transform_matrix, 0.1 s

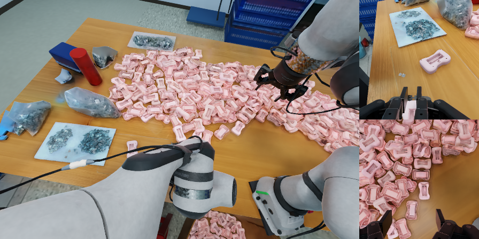R 331 -392 330, 17 -19 -97, -76 -65 0, 71. L 178 60 79, 38 67 -63, 83 -55 -8, 18. Camera 64 4 710, 46 -15 -88, -16 -98 9
right matrix: 0.626 -0.762 0.167 0.331 -0.737 -0.648 -0.195 -0.392 0.257 -0.002 -0.966 0.330; gripper: 0.071
left matrix: 0.403 0.832 0.382 0.178 0.495 -0.549 0.673 0.060 0.770 -0.083 -0.633 0.079; gripper: 0.018

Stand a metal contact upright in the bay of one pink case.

right matrix: 0.626 -0.762 0.167 0.331 -0.737 -0.648 -0.194 -0.392 0.257 -0.002 -0.967 0.330; gripper: 0.072
left matrix: 0.248 0.837 0.489 0.172 0.368 -0.548 0.751 0.047 0.896 -0.006 -0.444 0.072
